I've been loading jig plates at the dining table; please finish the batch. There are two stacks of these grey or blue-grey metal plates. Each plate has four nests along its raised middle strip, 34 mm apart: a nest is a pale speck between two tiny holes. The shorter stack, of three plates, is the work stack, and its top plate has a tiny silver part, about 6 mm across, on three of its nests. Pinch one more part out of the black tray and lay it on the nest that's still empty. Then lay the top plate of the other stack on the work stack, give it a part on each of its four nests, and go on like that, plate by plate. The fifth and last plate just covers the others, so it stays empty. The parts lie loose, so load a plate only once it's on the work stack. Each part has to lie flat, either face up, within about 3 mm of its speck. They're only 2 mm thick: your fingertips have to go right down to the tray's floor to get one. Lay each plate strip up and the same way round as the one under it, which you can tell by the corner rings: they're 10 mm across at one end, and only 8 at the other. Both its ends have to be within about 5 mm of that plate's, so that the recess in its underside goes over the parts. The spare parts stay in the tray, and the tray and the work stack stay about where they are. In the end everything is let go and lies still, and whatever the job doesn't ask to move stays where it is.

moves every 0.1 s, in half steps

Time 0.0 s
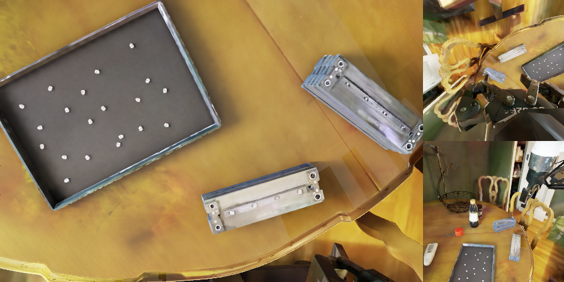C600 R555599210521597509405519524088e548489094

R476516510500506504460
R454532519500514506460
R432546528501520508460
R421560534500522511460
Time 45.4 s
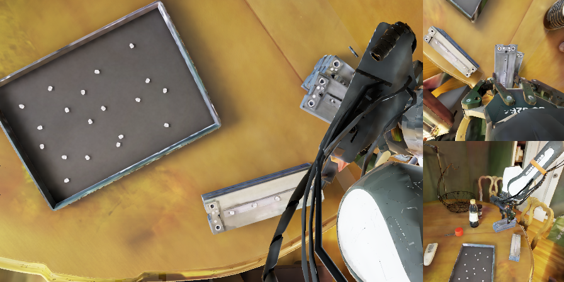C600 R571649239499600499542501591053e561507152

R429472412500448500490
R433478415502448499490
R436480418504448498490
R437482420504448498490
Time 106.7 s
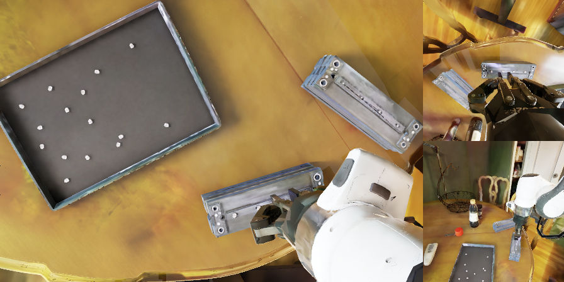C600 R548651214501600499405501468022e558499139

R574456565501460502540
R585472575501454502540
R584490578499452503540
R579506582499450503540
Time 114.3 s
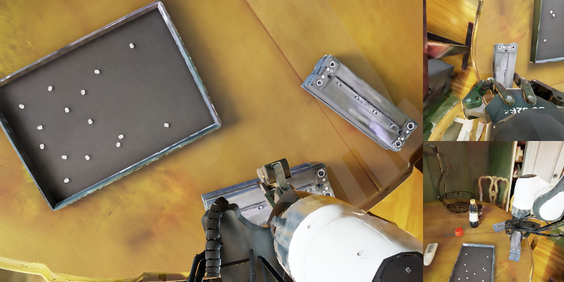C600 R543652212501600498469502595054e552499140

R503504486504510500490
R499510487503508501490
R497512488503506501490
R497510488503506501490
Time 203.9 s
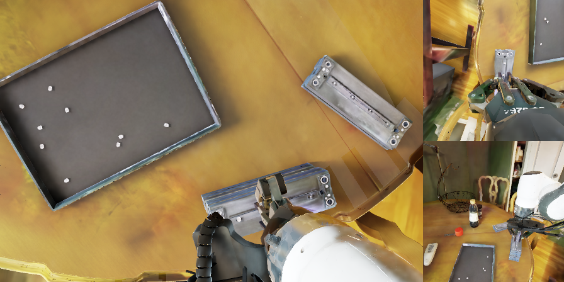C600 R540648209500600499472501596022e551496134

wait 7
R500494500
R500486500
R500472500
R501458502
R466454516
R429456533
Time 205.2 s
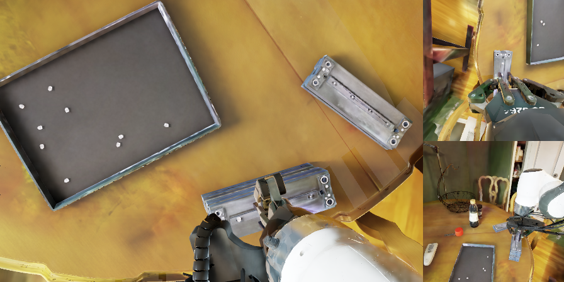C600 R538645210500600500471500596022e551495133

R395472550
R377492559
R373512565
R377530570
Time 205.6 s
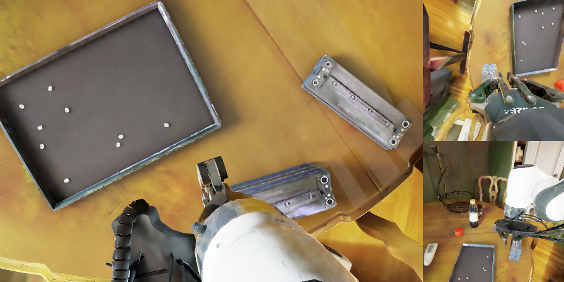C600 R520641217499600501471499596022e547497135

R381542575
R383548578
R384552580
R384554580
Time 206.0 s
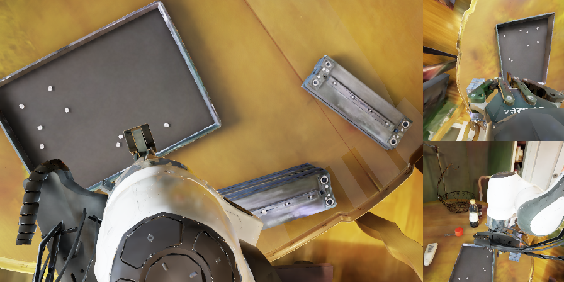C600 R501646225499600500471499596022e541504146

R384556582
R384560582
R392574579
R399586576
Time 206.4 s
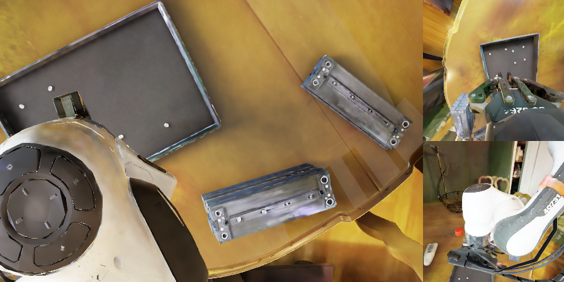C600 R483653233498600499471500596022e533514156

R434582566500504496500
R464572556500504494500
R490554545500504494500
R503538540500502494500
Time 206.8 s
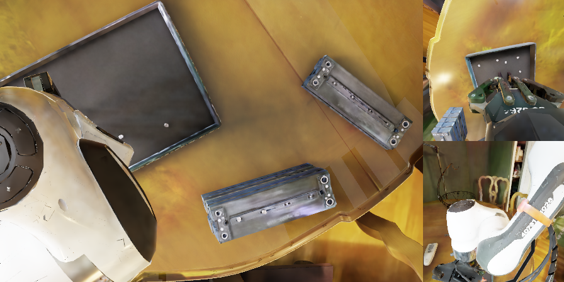C600 R476663238498600499471500596022e528523162

R507524532502502495500
R505518528502502495500
R505516524
R505516522
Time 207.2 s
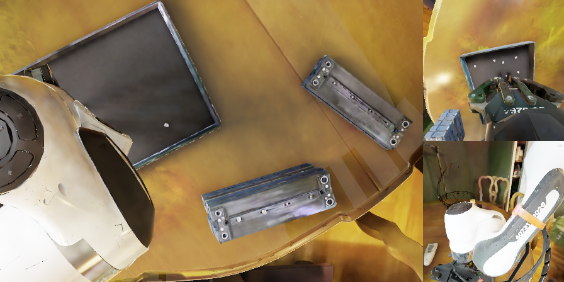C600 R475665240498600499471500596022e528526164

R506514519500502494500
R508514519500502494500
R509512516500502494500
R509510516501502493500
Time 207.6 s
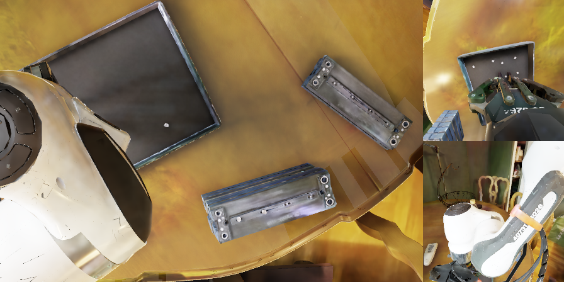C600 R475665240498600499471500596022e527527165

R510508513501502493500
R510508513501502493500
R507508512
R506506508
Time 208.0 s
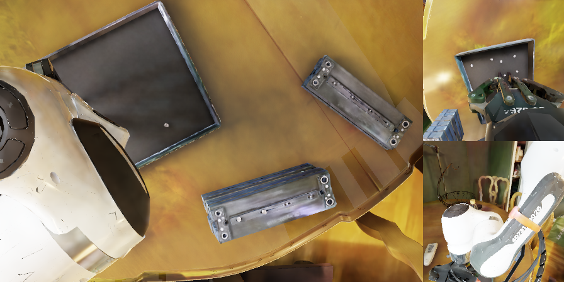C600 R476666242500600499472501596022e527528165

R502504506
hold
hold
hold
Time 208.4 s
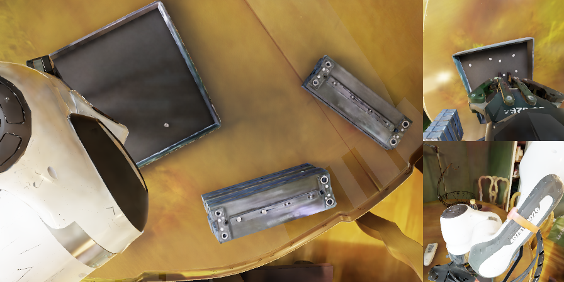C600 R476666242501600500472501596022e526528165

hold
R501500497499500503478
R501500497499500503478
R501500497499500503482
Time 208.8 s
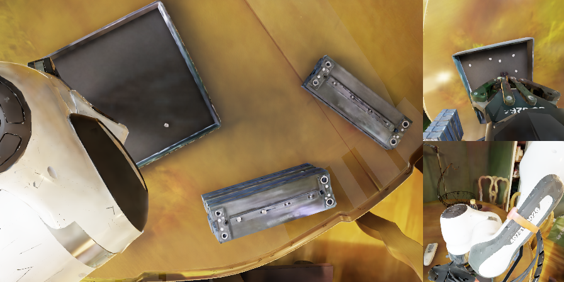C600 R476666242501600500472501596006e526528165

R501500497499500503493
hold
hold
hold
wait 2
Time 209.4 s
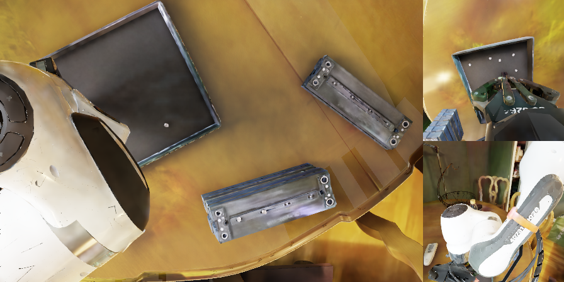C600 R476666243501600500473501596005e526528165

R498500496
R496500495
R496500495
R496500495
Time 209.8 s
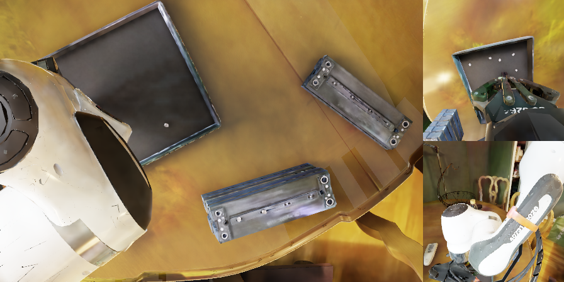C600 R476666243500600499473501596005e527528165

R496500495
R497500497
hold
hold
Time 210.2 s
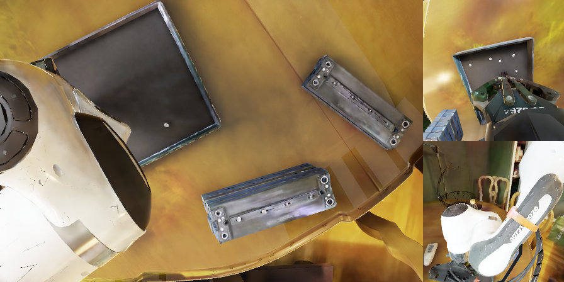C600 R476666242500600499472501596005e527528165

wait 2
R501492497
R501484497
R501470497
R502456499
R541436485
R583420470
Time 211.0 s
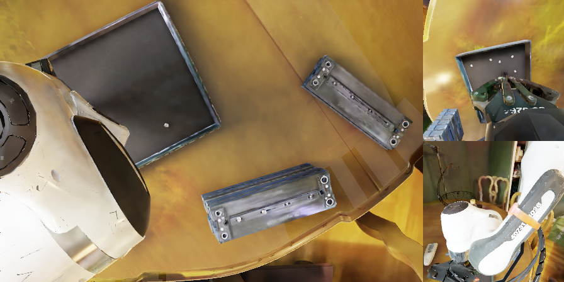C600 R476663242499600499472501596005e528525164

R623416452
R646416440
R654424433
R654430426
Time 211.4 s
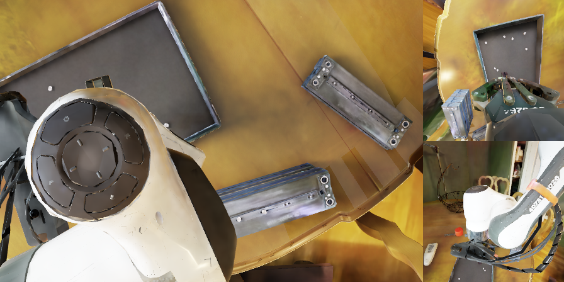C600 R496655236499600498472501596005e537514157

R649436426
R646438425
R645440427
R644440430
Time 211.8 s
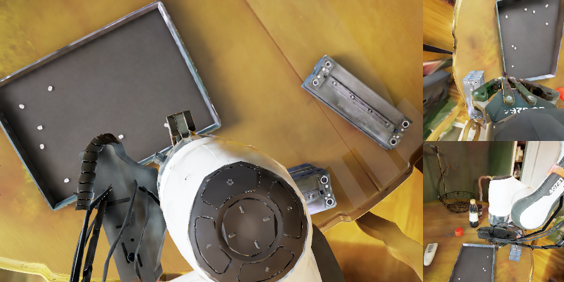C600 R517650226499600498473502596005e546504147

R645444432
R646446434
R645456436
R644466439
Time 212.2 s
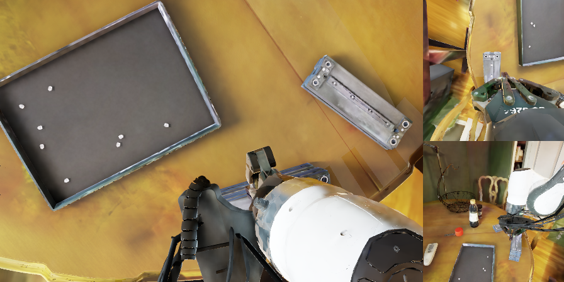C600 R539646216499600497473502596005e551498138

R599484457
R557498476
R519506494
R502508506
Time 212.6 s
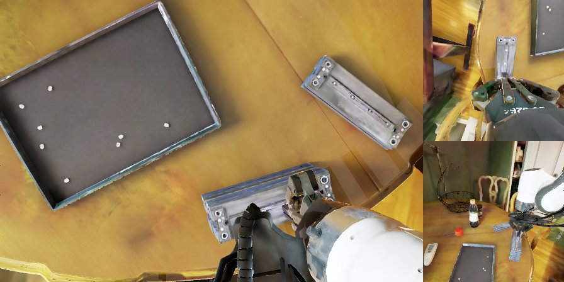C600 R549647210499600498473502596005e554496134

R500506511
R502506514
R502504514
R502502516
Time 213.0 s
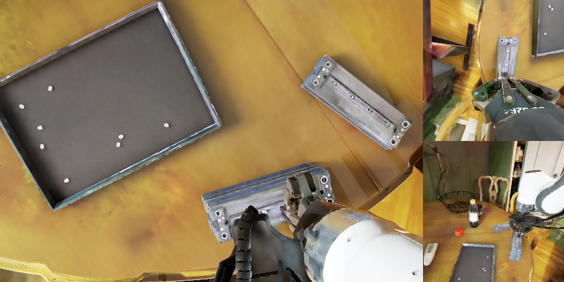C600 R548648210499600498473501596005e554496135

R502500516
R502498516
R502496516
R502494516
R503494518
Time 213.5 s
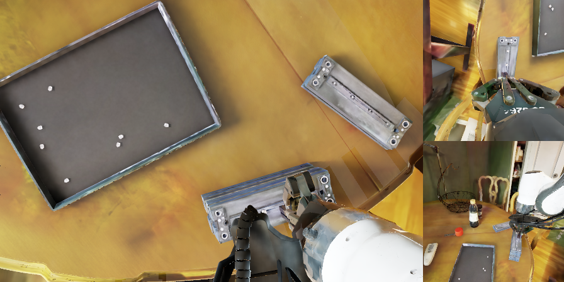C600 R548649210499600499473501596005e554496135

R502494516
R503496514
R503496512
R503498507
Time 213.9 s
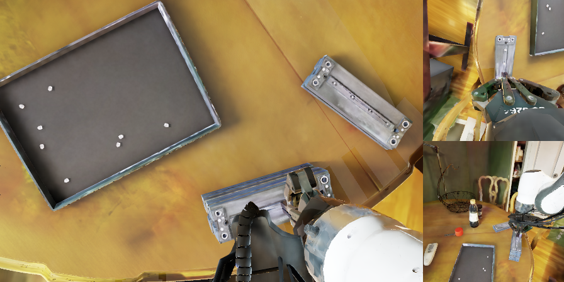C600 R549648212499600500472500596005e554496135

hold
hold
R499504498
R498502496
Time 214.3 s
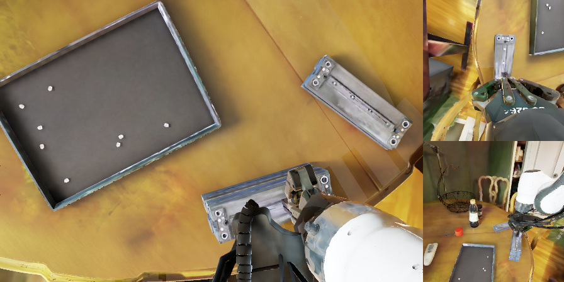C600 R549648212499600500472500596005e554496136

hold
hold
hold
hold
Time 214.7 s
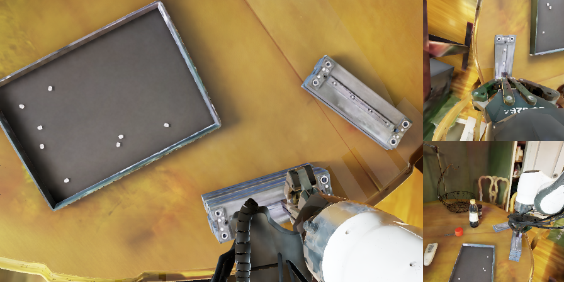C600 R549648212499600499472501596005e554497136

hold
hold
R498500496
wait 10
R499498498502500499514
R499498498502500499511
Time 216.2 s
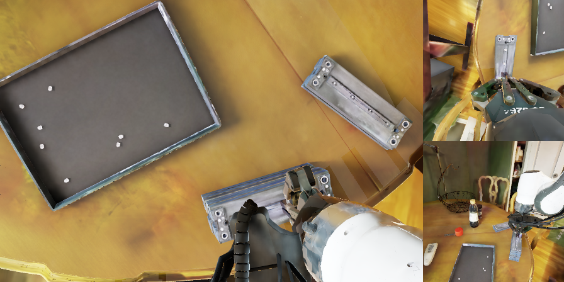C600 R548648212500600499472501596011e554497136

R500498500502500499510
hold
hold
hold
hold
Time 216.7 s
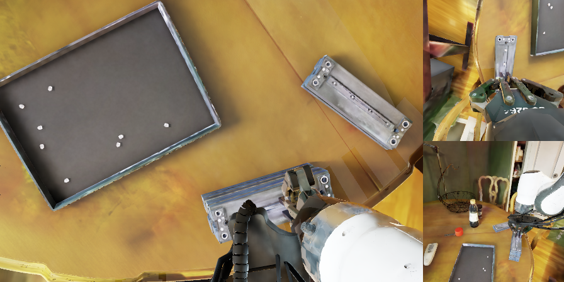C600 R548648212500600499472501596015e554497136

hold
hold
hold
R502490499
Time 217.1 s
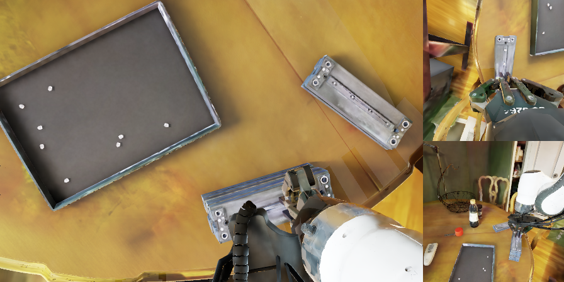C600 R548648212500600500472500596015e554496135

R502484499
R502470499
R501460497
R471458514
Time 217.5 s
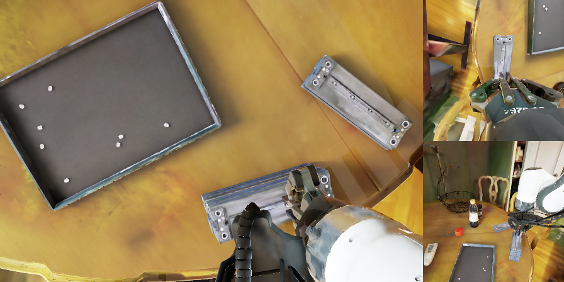C600 R549645213500600501472499596015e553495133

R439462531
R406486549
R386512564
R383540574494500500500
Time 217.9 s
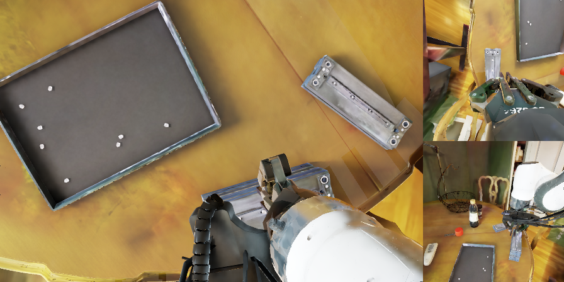C600 R536640218500600503472497596015e551495133

R386564579492500501500
R391582582492500501500
R394590584492500501500
R398600583492502501500
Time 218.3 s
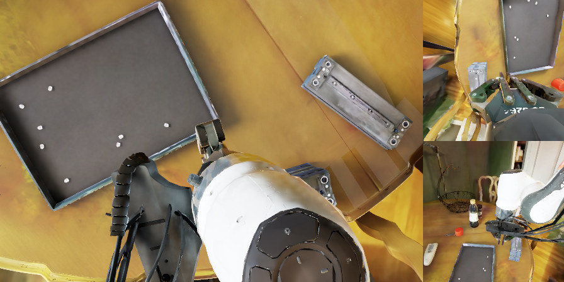C600 R521647227500600503472497596015e546502144

R401608580492502501500
R431600563493502499500
R461588548493500499500
R485570537
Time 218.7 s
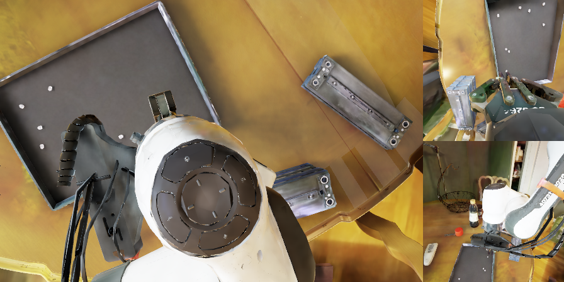C600 R510658233500600501472499596015e542511155

R497554529
R499542524
R496536521
R494532518
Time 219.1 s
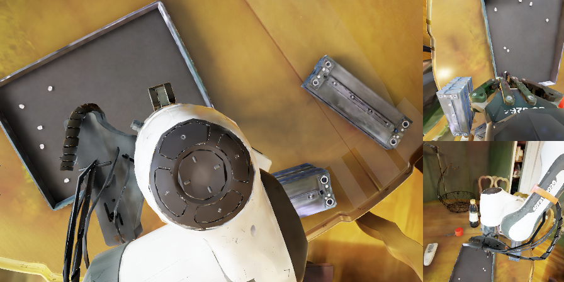C600 R510661235500600500472500596015e541514159

R493530516
R495526513
R496526512
R496524512
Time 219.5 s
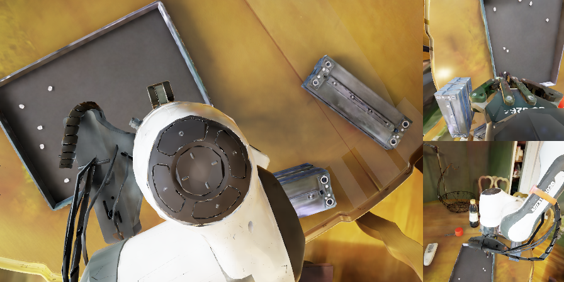C600 R510662236500600500472500596015e541515159

R496524512
R497522510
R499516507
R499508503
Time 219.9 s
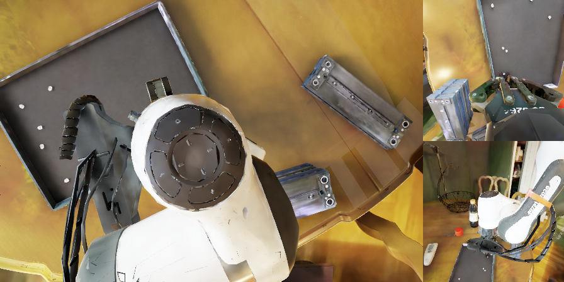C600 R510665237500600499472501596015e541517161

R498502501
R499496498
R501494497
R503494497
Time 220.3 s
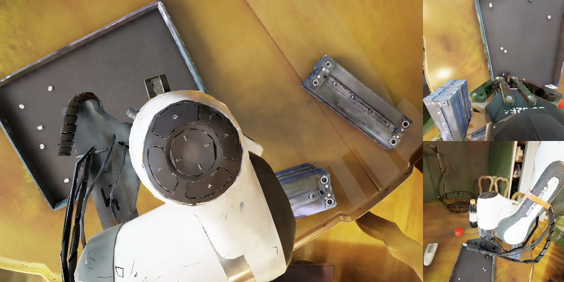C600 R509666237500600499472501596015e540518162

R502494495
R502494495
R502494495
R503494497
R501494497
R501494497
R501494497
R501496497
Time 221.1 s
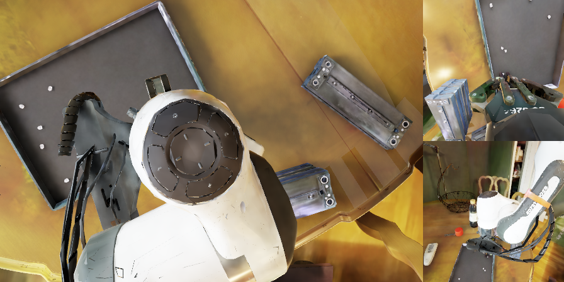C600 R510665237500600499472501596015e540517162

R500498496
R500500496
R500502496
R500502496
R500502496
hold
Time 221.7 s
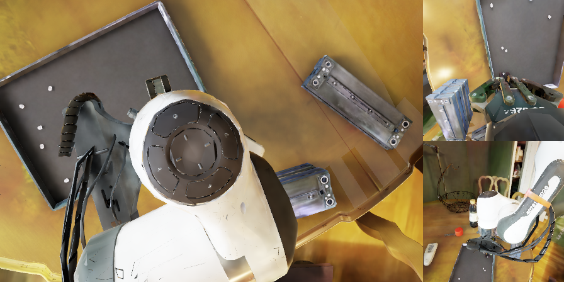C600 R510665237500600499472501596015e540517161

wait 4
R497498499
R495500498
R495500498
R496500500
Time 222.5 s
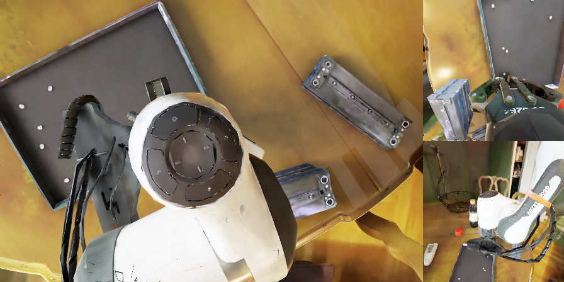C600 R510665236501600499472501596015e540517161

R496504502
R497508503
R497510503
R497512503
R497512503
R497514503
R497512503
R498512505
R498512505
R496512506
R498512505
R498510505
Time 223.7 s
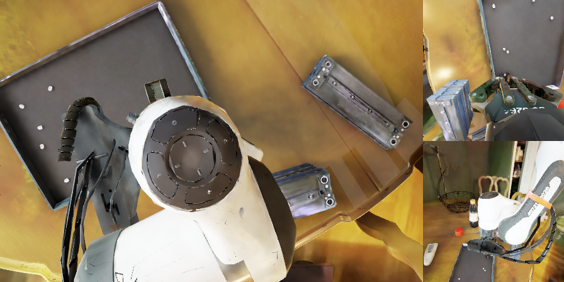C600 R509666236500600499472501596015e540517161

R500508504
R498506505
R498502505
R498502505
R498502505
